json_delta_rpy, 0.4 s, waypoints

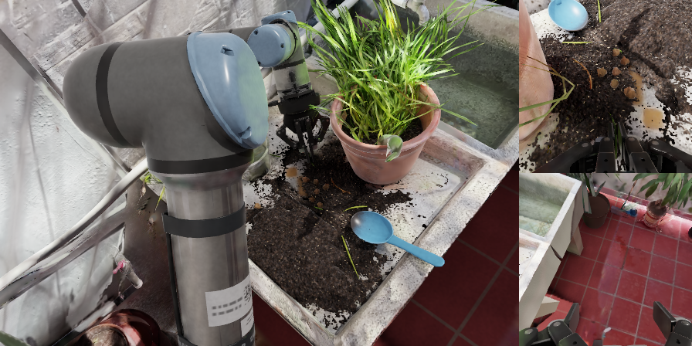R 368 -371 413, 47 -2 -88, -1 -100 2, 88. L 580 296 16, -46 -32 -83, -56 83 0, 9. Camera 80 -2 753, 45 42 -79, 44 -87 -22

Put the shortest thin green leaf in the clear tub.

{"left": {"position": {"x": 7.1, "y": 5.4, "z": 13.8}, "rotation": {"roll": 0.1, "pitch": 0.0, "yaw": -0.1}, "grip": 0.00}}
